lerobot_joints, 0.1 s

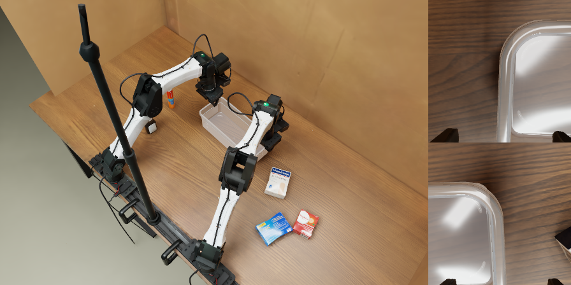R joints 17 135 128 -78 5 24, 469 -121 119, 15 -4 -99, -10 -99 3, 49. L joints -7 136 129 -76 -1 -5, 489 188 118, 13 0 -99, -6 -100 -1, 49. Camera -205 -472 1302, 39 36 -85, 68 -74 0
{"right_j1.pos": 17.4, "right_j2.pos": 134.9, "right_j3.pos": 127.8, "right_j4.pos": -77.6, "right_j5.pos": 4.6, "right_j6.pos": 23.6, "right_grip.pos": 50, "left_j1.pos": -7.4, "left_j2.pos": 135.8, "left_j3.pos": 129.1, "left_j4.pos": -75.7, "left_j5.pos": -1.1, "left_j6.pos": -5.0, "left_grip.pos": 50}

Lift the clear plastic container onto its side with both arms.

{"right_j1.pos": 16.5, "right_j2.pos": 144.2, "right_j3.pos": 137.2, "right_j4.pos": -81.9, "right_j5.pos": 2.1, "right_j6.pos": 20.9, "right_grip.pos": 49, "left_j1.pos": -6.9, "left_j2.pos": 145.0, "left_j3.pos": 138.5, "left_j4.pos": -79.8, "left_j5.pos": -0.6, "left_j6.pos": -5.1, "left_grip.pos": 50}
